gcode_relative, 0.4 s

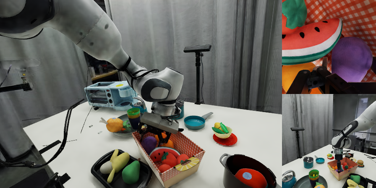R 551 -86 49, -27 31 -91, -41 82 40, 76. Camera 186 -465 464, 66 68 -31, 67 -72 -16

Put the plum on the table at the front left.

G91 G1 X-0.6 Y0.3 Z-0.9 A0.0 B-0.1 C-0.1 S76.7
